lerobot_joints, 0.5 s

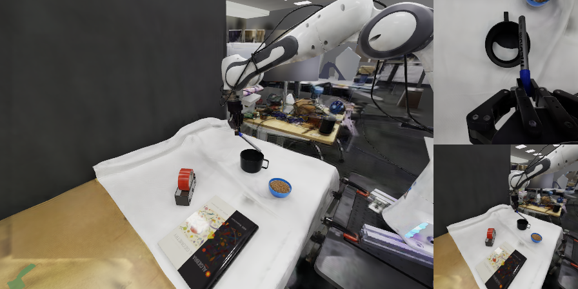R joints 4 38 0 -82 0 110 -9, 672 53 215, -18 0 -98, -19 98 3, 18. Camera 228 668 591, 60 -62 -51, -73 -69 -2
{"j1.pos": 4.2, "j2.pos": 37.5, "j3.pos": 0.4, "j4.pos": -81.9, "j5.pos": 0.1, "j6.pos": 110.4, "j7.pos": -8.5, "grip.pos": 20}

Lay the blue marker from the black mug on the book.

{"j1.pos": 4.6, "j2.pos": 40.6, "j3.pos": 0.2, "j4.pos": -78.3, "j5.pos": -1.6, "j6.pos": 109.6, "j7.pos": -6.6, "grip.pos": 0}
